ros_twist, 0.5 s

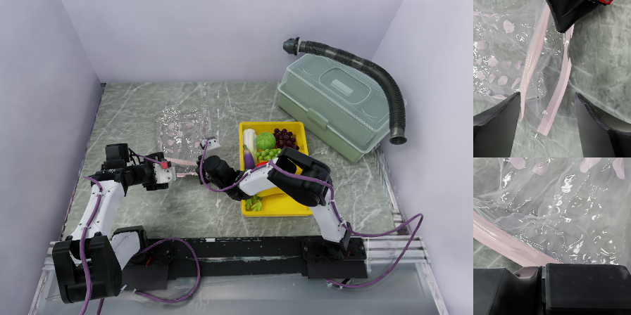R 291 137 23, 69 58 -43, 50 -82 -29, 0. L 246 232 104, 45 -68 -57, -85 -15 -50, 59. Camera -206 22 942, 51 -2 -86, -2 -100 1

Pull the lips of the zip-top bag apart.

right_twist: {linear: {x: 0.000, y: 0.000, z: -0.002}, angular: {x: -0.01, y: 0.00, z: 0.00}}
right_gripper: {position: 0.000}
left_twist: {linear: {x: 0.041, y: 0.000, z: -0.052}, angular: {x: 0.01, y: -0.01, z: 0.02}}
left_gripper: {position: 0.060}
